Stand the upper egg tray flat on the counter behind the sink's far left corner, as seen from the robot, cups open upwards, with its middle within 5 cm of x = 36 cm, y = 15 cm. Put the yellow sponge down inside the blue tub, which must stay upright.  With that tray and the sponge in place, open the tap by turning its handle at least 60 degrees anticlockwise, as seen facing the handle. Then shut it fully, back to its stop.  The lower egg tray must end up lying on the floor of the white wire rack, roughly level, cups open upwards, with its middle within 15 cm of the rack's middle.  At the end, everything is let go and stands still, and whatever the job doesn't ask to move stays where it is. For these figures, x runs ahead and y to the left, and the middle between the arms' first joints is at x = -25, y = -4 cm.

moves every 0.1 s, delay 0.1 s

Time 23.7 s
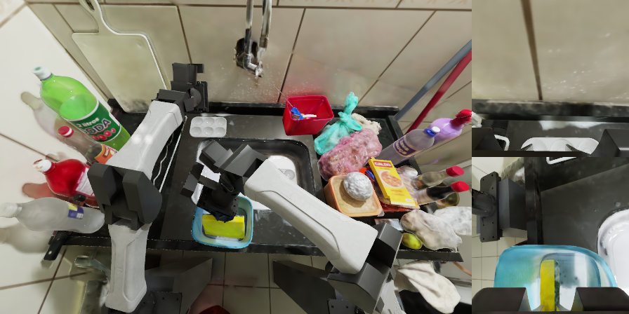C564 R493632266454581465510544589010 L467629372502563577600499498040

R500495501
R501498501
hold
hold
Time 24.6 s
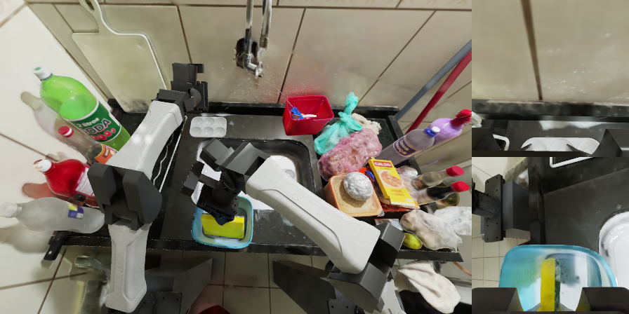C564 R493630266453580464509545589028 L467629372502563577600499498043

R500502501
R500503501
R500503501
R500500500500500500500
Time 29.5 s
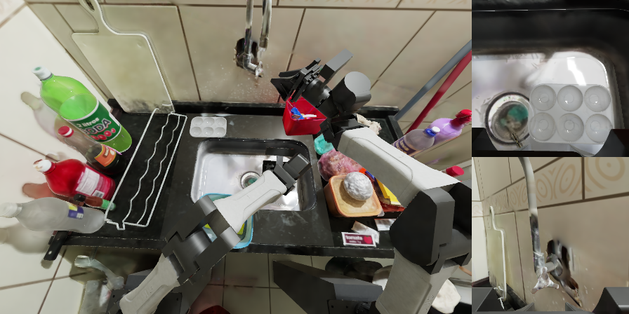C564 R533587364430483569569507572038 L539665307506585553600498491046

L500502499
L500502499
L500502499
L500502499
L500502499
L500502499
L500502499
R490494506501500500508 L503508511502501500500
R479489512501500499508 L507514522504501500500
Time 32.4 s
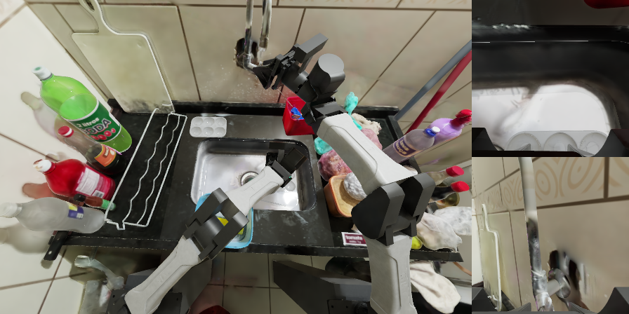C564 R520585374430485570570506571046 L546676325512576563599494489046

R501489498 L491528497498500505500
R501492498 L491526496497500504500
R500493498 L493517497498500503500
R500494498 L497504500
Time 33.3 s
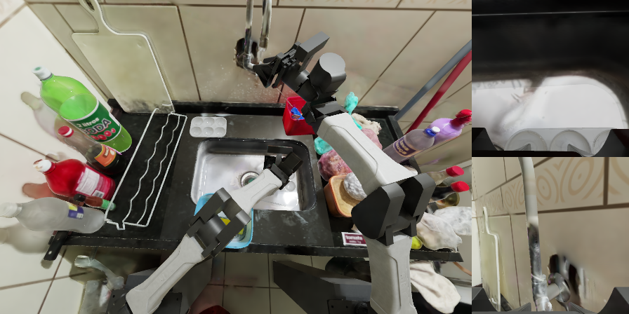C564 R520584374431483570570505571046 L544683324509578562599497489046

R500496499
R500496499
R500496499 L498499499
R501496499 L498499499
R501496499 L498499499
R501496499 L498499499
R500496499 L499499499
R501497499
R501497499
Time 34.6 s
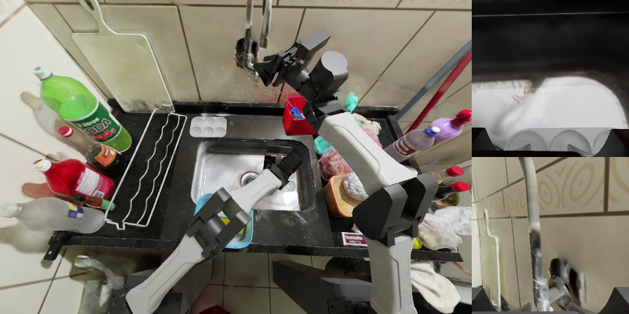C564 R520582374431483570570504571046 L544684324510578562599497489046

R500504501
R500504501
R500504501
R500504501
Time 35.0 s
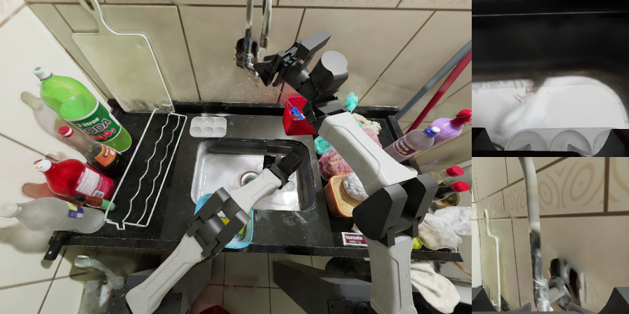C564 R520582374431482570570504571046 L543683324509578562599497489046

R500504501
R500504501
R500503501 L502499500
R500504501499500499460 L502497500500500499460
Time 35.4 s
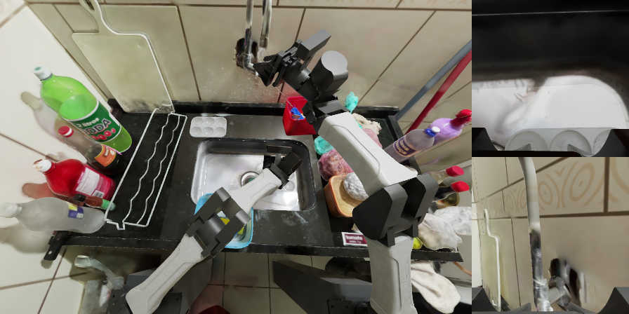C564 R520582374431482570570504571046 L543683324508578562599498489046

R500504501499499499460 L502495500500500499460
R500503501499499500467 L502495500500500499467
R500502500500499500489 L505495501501501499481
R499501501500500500491 L505495501501501499481
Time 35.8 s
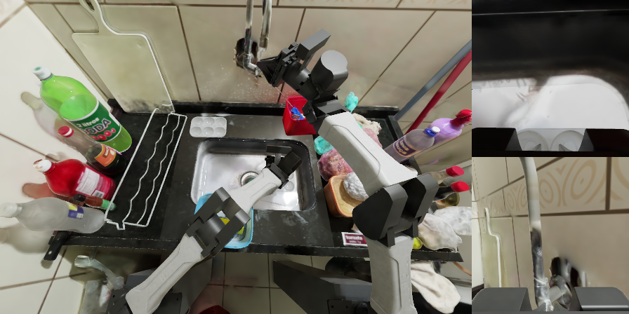C564 R520582373430484569570505571009 L542683324508579561599499489019

R499501501500500500491 L505495501501501498481
R500501501500500500491 L505495501
L505496501
L505496501
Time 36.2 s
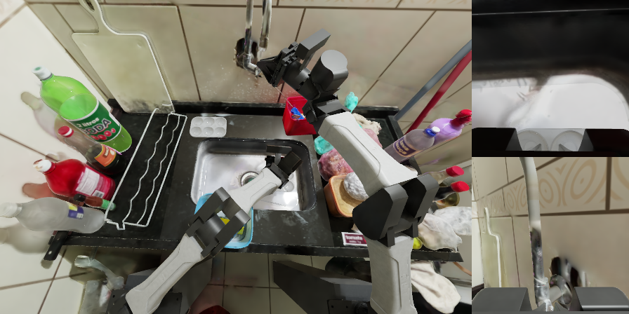C564 R520582373430484570570505571009 L542683323507579561599499489019

L505496501
L505496501
L505496501
L505496501
L505496501
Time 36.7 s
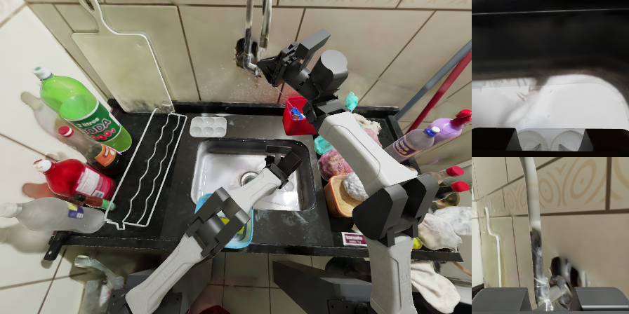C564 R520582373430484570570505571009 L542683323508579561599499489019

L504496502
L503496502
L502496502
L502496502
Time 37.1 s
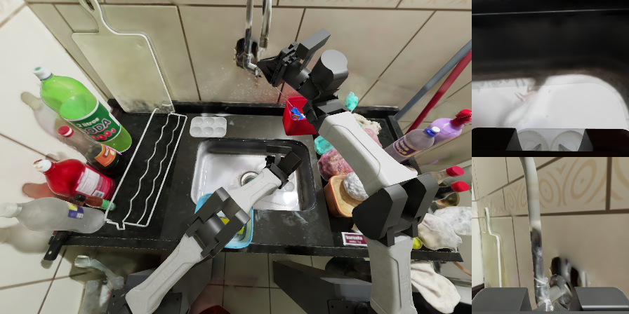C564 R520582373430484569570505572009 L543683324509579561599498488019

L502497502
L502497502
L502497502
L501497502
L501497502
L501497502
L502497501
L502497501
L501497501
L503483505502499498490
L506469508504499496490
L509454510506499494490
L511445512508500493490
L495447509506495495490
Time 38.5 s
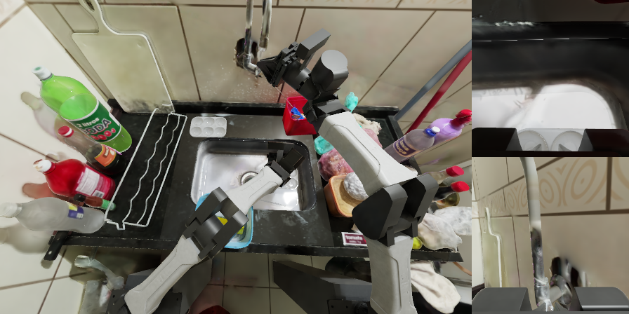C564 R520582373430484569569505572009 L545675326512576564599494488019

L478455506503491498490
L451466500498484502490
L430474499494478505490
L415478497492473507490
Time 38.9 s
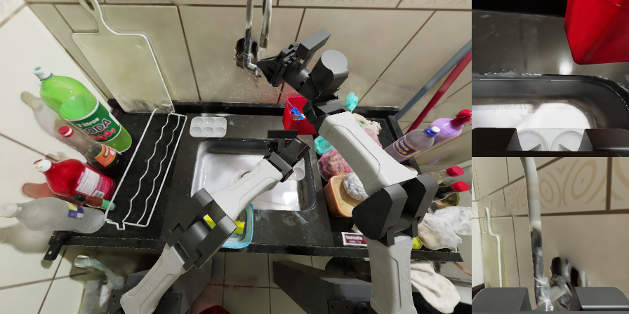C564 R520582373430484569569505572009 L542656327513571569599488494019

L411477496491471508490
R500501500506502494491 L412479492491471507490
R499501498512504489491 L414480487491471507490
R499502497520506481491 L413486482491470507490
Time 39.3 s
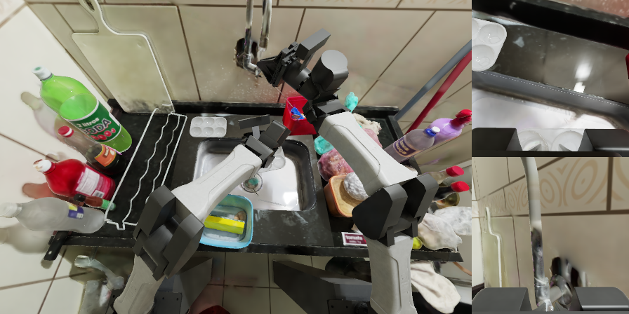C564 R520582373429484569569502572009 L518643329493575566597491521019

R498502496525509475491 L411490480491470507490
R498504495529512470491 L410495478492469506490
R498505494531513467491 L409497477493468506490
R498506495533515464491 L410499476494467505490
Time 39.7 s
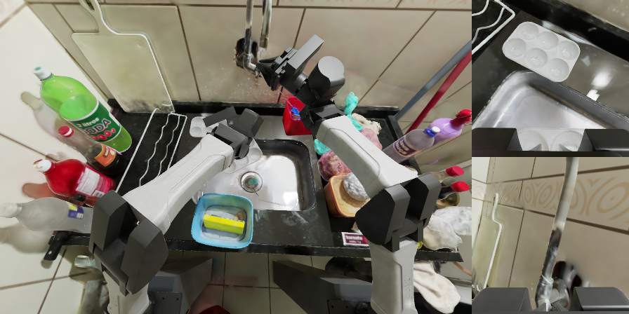C564 R519582372428481566569471566009 L493636325473577557588494548019

R499507495535515463491 L412500475495467505490
R499508496535515462491 L413502474495467504490
R500509497536516462491 L414502474495467504490
R501509498534516463491 L414502474496467504490
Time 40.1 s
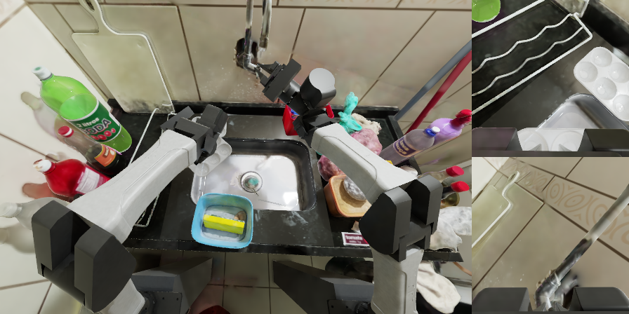C564 R518583370427481566557431544009 L466633319456578544567497574019

R502509499533516465491 L415502474496467504490
R503509500530516468491 L417502473495468504490
R503508501527515471491 L420501474495469503490
R504506501519512479491 L432502476495474503490
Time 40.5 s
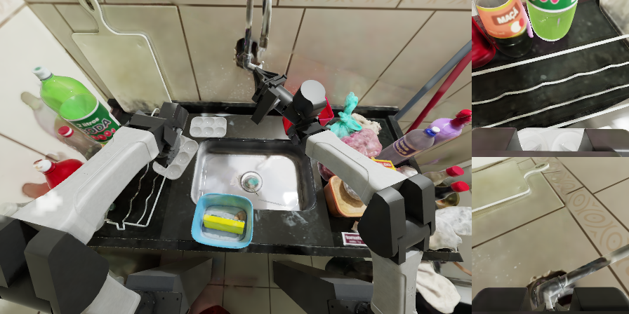C564 R517585369427482565535407514009 L440631314444578526539498592019

R504504502512509486491 L443503477495478503490
R505503502507507492491 L467504482495487503490
R505502502504506495491 L484505487495493502490
R505502502503506497491 L496505491496497502490
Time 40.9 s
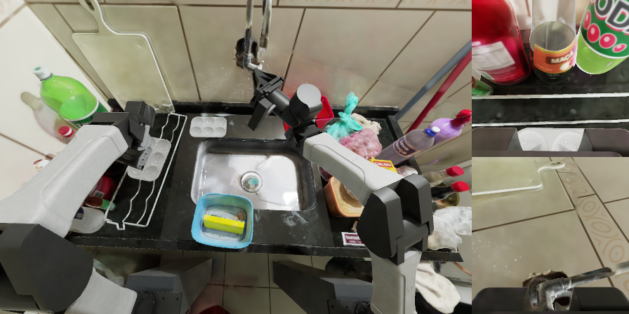C564 R517586369427483566524403502009 L423630309439578512518499598019

R505502502502506497491 L499505492496498502490
R505502502502506498491 L499505493497499502490
R505502502502506498491 L499505493496499502490
R505502502502506498491 L499505494497499501490
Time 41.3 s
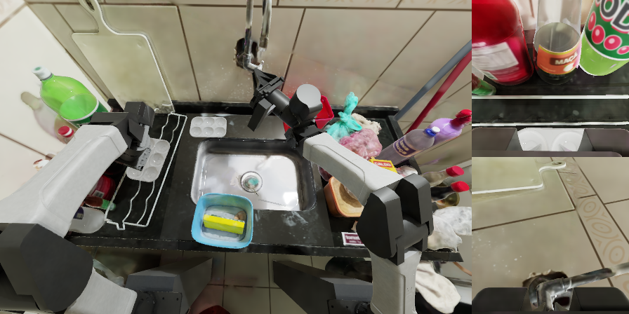C564 R517586369427483566523403501009 L422630308438578511517500599018

R505502502502506498491 L499504495497500501490
R505502502502506498491 L500504497
R505502502502506498491 L500504498
R505502502502506498491 L500503500
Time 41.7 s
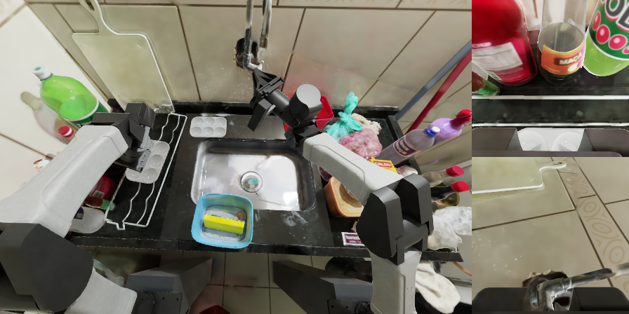C564 R517586369427484566523403501009 L422630307438578509516502599018

R505502502502505498491 L500503500
R505502502502505498491 L500503501
R505502502502505498491 L500503501
R505502502502505498491 L500503501
R505501502502505498491 L500503501
R505502502502505498491 L500503501
R505501502502505498491 L500503501
R505501502502505498491 L500502501
R505502502502505498491
R505502502502505498491
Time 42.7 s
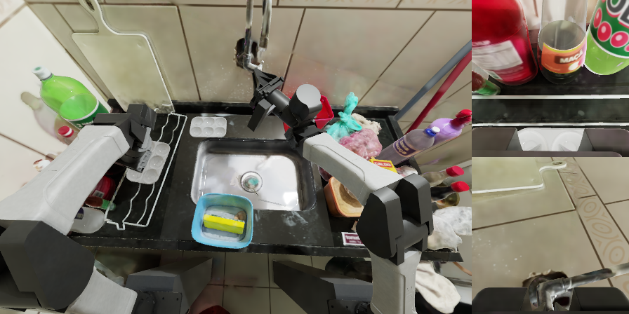C564 R517586369427484566523403501009 L422631307437578508516503599018

R505501502502505498491
R505502502502505498491
R505500502495504504491 L488505502
R505499502489502510491 L476511503
R505497503481500518491 L473517504
R506495503474497524491 L472520503500501500490
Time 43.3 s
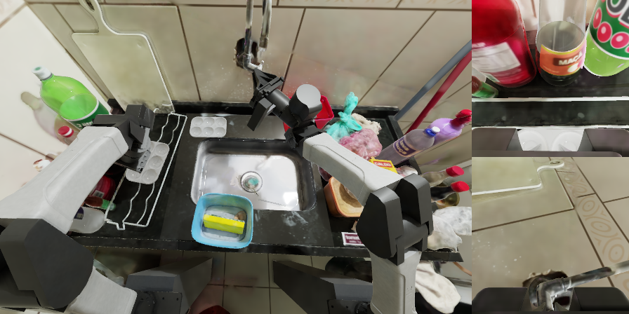C564 R517586369428483567527404504009 L419633307437577508517503599018

R506495504468495529491 L484521505
R505495504464494531491 L494523506502503499490
R504495504461492533491 L497521506502502499490
R504496505459492534491 L496518506
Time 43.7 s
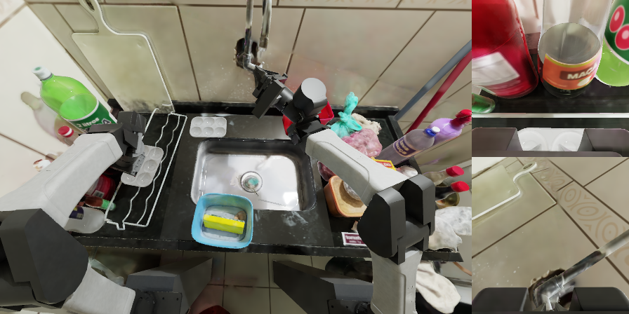C564 R517584370428480567548416526009 L414638307437577507516504599018

R504497505459491535491 L494515506
R504498505460491536491 L492513505
R504499505461491536491 L491512503
R504500505462491535491 L491512503
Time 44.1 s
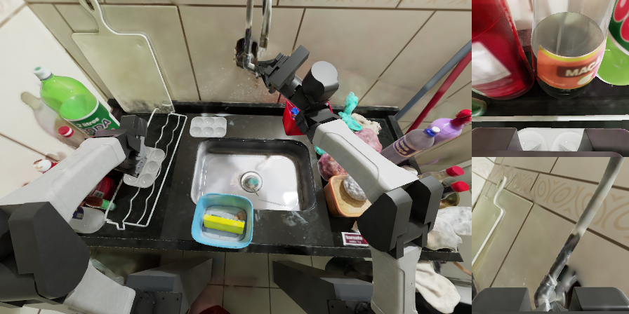C564 R518582372429482568568457559009 L412643308436577509518503598018

R503502505464491534491 L494509503
R503503504465492532491 L497507502
R502503503468493529491 L499505501
R502504503471494526492 L500504500
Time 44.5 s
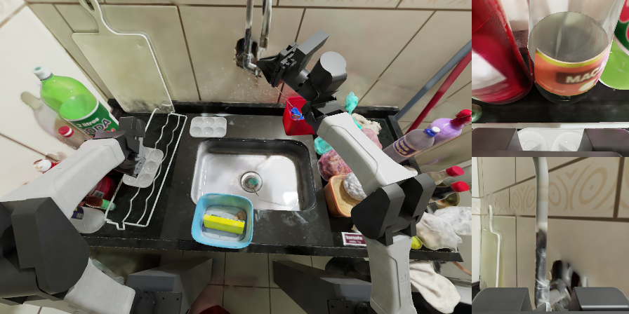C564 R519581374429481568569501573009 L411645309436576509517503598018

R501505502479497518492 L500504499
R501505502485499511492 L500504499
R502506503490501505492 L499503499
R502506503493502503492
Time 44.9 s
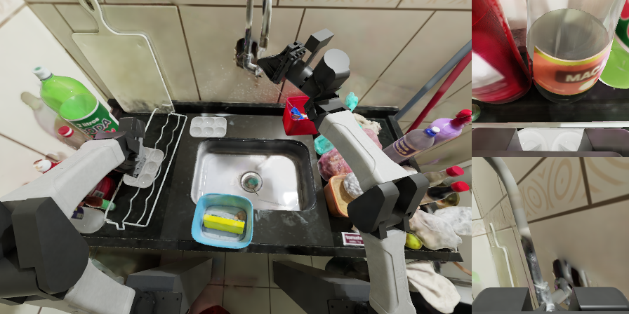C564 R520581374428481567563523574008 L411646309437577510518502598018

R502506503494502502492
R502506503494502502492
R503506503494503502492
R502506503495502502492
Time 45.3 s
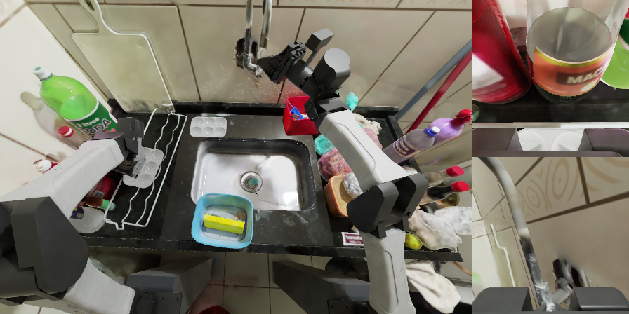C564 R520581374428481567562526574008 L410646309438578510518502598018

R502506503495502501492
R502506503496502500492
R502506502497502500492
R502506502498502500492
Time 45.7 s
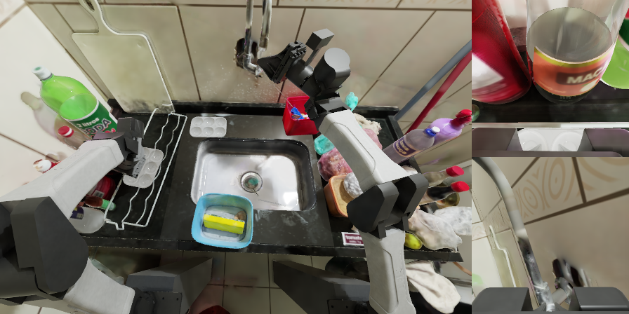C564 R520581374429482568562528573008 L410646309438578510518502598018

R502506502498502500492
R502506502 L500503500
R502506503 L499506500
R502506503 L499506500
R502506503 L497507501
R502506503 L495507502
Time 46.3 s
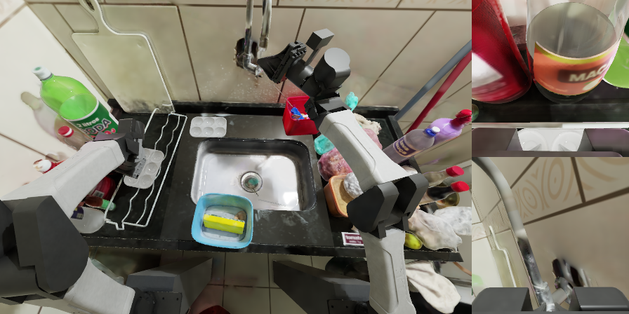C564 R520581374429482568562529573008 L410647308438578509518502598018

R503506503 L495506502
R503506503 L496505501
R502506503 L498502501
R502506502
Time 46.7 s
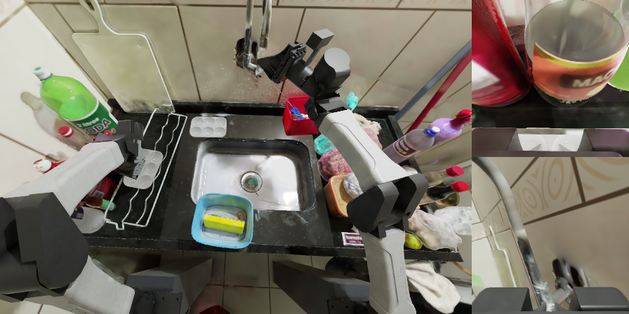C564 R520581374429482568562529573008 L409649308438578509517503598018

R502506502
R502506502
R502506502
R502506503
R503506503
R503506503498502499538 L501501500500500500520
R502506502498502499538 L501501500500500500520
R501506502499502499533 L500501500500500500520
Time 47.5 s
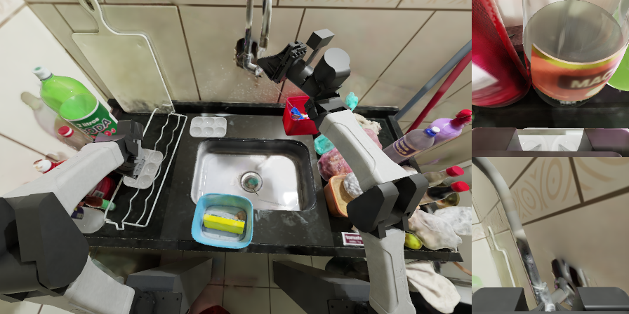C564 R520581375430482569563530572023 L409649309438577510518502598028

R499505498499499498512
R498505497500498498500
R498503496500497498500
R497500496501497498500
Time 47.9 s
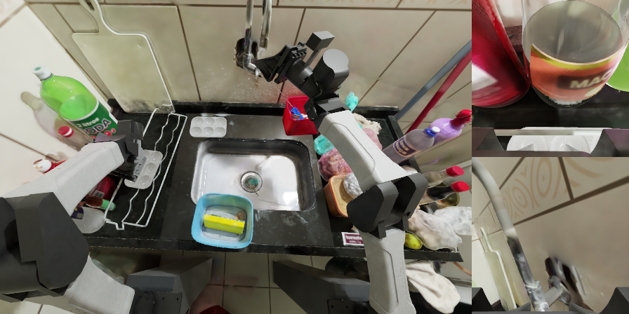C564 R521583376432483571565531569047 L409649309437577510518502598039

R497497496502497499500
R498496497
R499496498
R500495499
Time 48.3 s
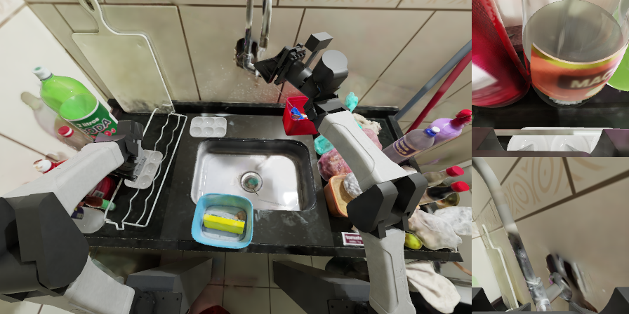C564 R521584375431484570564531570047 L409649309437577510518502598039

R508494502501501500500 L500485502504500501500
R516493506501503500500 L500471503508500502500
R522492508501504500500 L499455505512500503500
R529491510501505500500 L498439508516500505500
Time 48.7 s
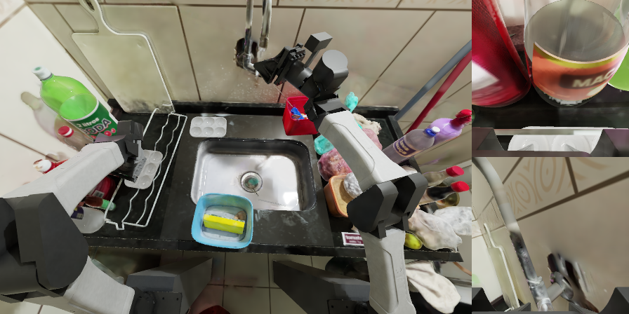C564 R521584375430484570564530571047 L409648308437577510518501598039

R533493501501504501500 L505433511518502505500
R533495491501503501500 L511436511517504506500
R540499477501502501500 L534452512512510504500
R544493467504501501500 L556465514507516503500
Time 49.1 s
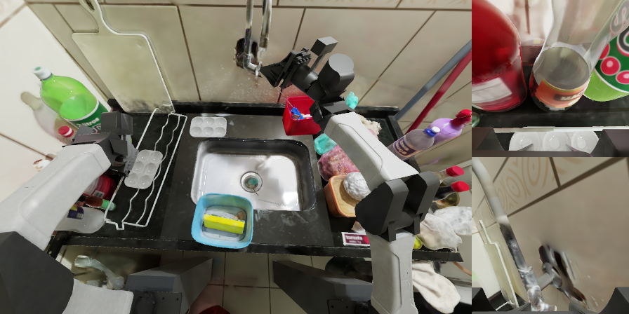C564 R527589374431488571565533569047 L410633311436573523520487597039

R539484462507499502500 L563475514504517502500
R530473461511497503500 L558478512503516502500
R515465472512497503500 L532478508504509502500
R506465483511497503500 L512481504503503502500
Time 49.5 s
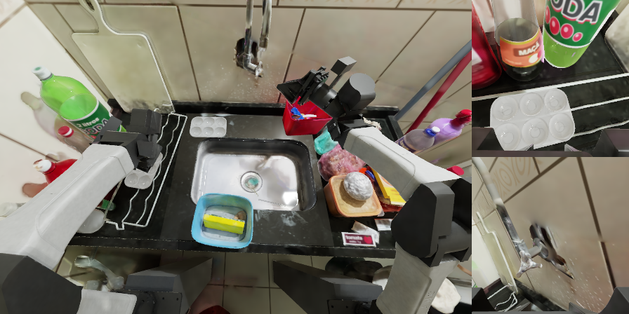C564 R539595365432492572566535566047 L428630315440572535537485592039

R502469492509498503500 L499483501503500502500
R502477494506499503500 L497484501503499502500
R503481496504500502500 L497484502503499501500
R503483496503501502500 L497484502503499501500
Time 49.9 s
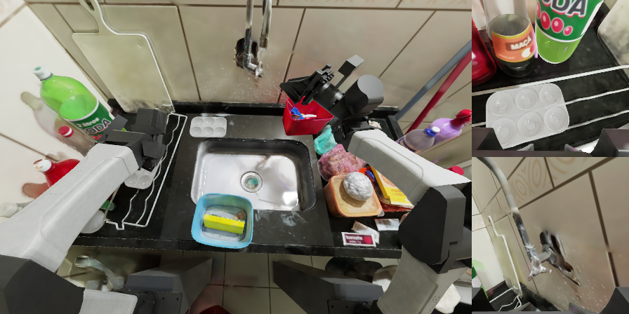C564 R540591362429486569563531571047 L432629315442572538540485590039

R503484497503501502500 L498484502503499501500
R503487497 L498487501
R503491500 L498491499
R503498501 L499495499
